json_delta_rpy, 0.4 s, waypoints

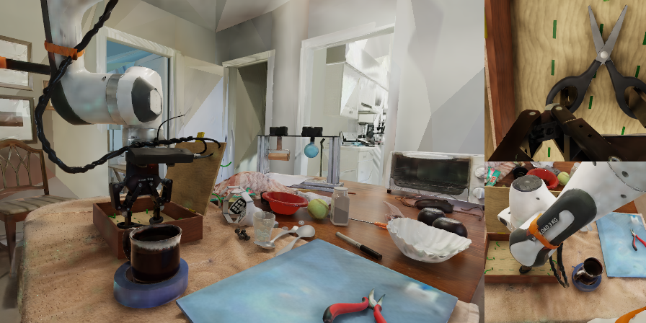R 388 181 34, -1 -2 -100, -100 -2 1, 60. Camera 166 -401 233, 68 73 -9, 74 -68 3

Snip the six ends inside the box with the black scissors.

{"arm": {"position": {"x": -6.2, "y": 24.1, "z": 5.8}, "rotation": {"roll": 0.0, "pitch": 0.7, "yaw": 6.1}, "grip": 0.72}}
